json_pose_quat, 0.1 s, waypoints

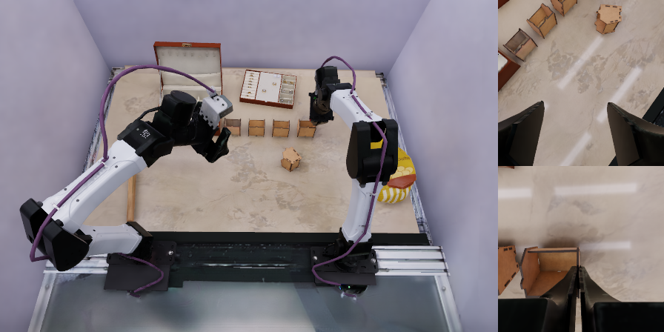R 467 -240 67, 45 -1 -89, -2 -100 1, 2. L 257 77 247, 50 -62 -61, -76 -64 3, 69. Camera -193 -7 960, 47 0 -88, 3 -100 2
{"right": {"position": [0.467, -0.240, 0.067], "rotation": [0.005, 0.973, -0.007, 0.231], "gripper": 0.002}, "left": {"position": [0.257, 0.077, 0.247], "rotation": [0.199, 0.816, -0.372, 0.396], "gripper": 0.069}}

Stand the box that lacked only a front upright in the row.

{"right": {"position": [0.467, -0.238, 0.067], "rotation": [0.001, 0.973, -0.009, 0.230], "gripper": 0.000}, "left": {"position": [0.258, 0.078, 0.248], "rotation": [0.199, 0.815, -0.374, 0.396], "gripper": 0.070}}
